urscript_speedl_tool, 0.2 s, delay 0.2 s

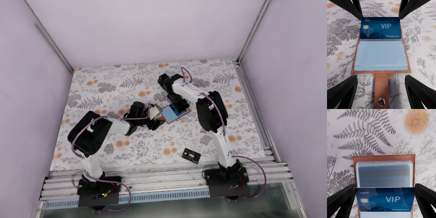R 76 867 522, 26 96 14, 51 -1 -86, 84. L -40 883 452, 72 56 42, 52 -1 -86, 70. Camera 912, -2 87 50, 100 2 0

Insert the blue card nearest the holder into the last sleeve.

speedl(in_tool([0.000, 0.000, 0.000, 0.00, 0.00, 0.00]), a=5) # right
rq_move(64) # right
speedl(in_tool([0.000, 0.000, 0.000, 0.00, 0.00, 0.00]), a=5) # left
rq_move(64) # left
